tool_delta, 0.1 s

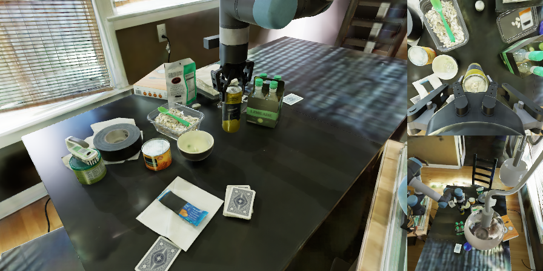R 72 339 649, 0 100 0, 84 0 54, 54. Camera 525, -3 60 80, 100 4 0

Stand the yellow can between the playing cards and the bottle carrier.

R440530524500500502460
